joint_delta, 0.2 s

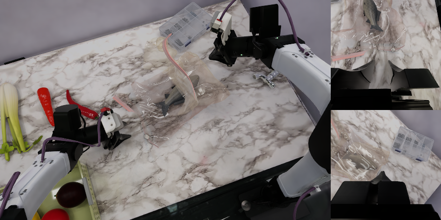R joints -9 107 79 -21 -40 -40, 472 -284 134, 59 56 -58, 71 -70 4, 0. L joints -17 110 57 2 56 45, 351 70 48, 9 -89 -45, -99 -11 1, 44. Camera 143 -10 743, 31 -10 -95, -33 -94 -1

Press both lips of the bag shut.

R503502499480491506500 L500500500495504503501
